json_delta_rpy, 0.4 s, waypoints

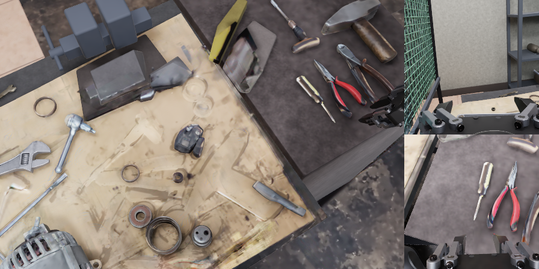R 255 -515 87, 36 5 -93, 16 -99 1, 40. L 421 320 250, 93 -27 -24, -28 -96 -2, 90. Camera 170 -22 846, 31 -24 -92, -61 -79 0

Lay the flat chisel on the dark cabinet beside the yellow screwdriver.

{"right": {"position": {"x": -4.5, "y": 155.6, "z": 0.2}, "rotation": {"roll": -1.7, "pitch": 11.7, "yaw": 6.1}, "grip": 0.46}}
